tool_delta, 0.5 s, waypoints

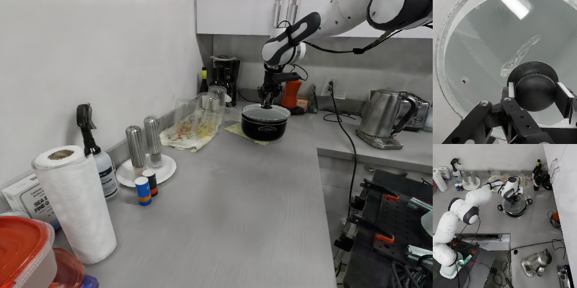R 263 320 1035, -3 99 10, -90 2 -43, 46. Camera 501, 1 47 88, 100 -2 0

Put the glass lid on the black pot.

R480493492498500499460
